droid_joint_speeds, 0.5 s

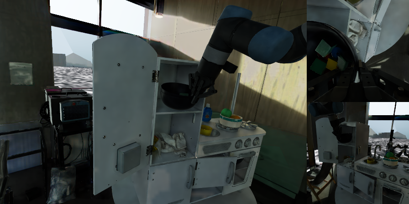R joints -190 -99 125 -141 -91 83, 496 46 684, 41 -9 -91, -91 4 -42, 5. Camera 143 510 780, 78 -59 -21, -59 -80 8

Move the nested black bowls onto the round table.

[0.01, -0.22, 0.25, -0.05, 0.02, -0.23, 1.00]
